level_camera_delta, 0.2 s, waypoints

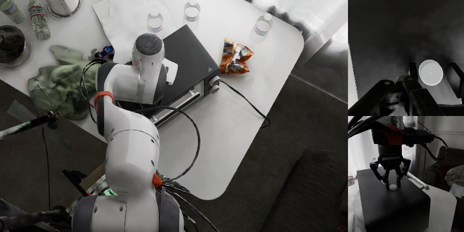R -99 1268 347, -9 99 -6, -51 0 86, 39. Camera 1488, 0 98 19, 100 0 0

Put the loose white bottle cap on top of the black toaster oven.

R500500500500500500503
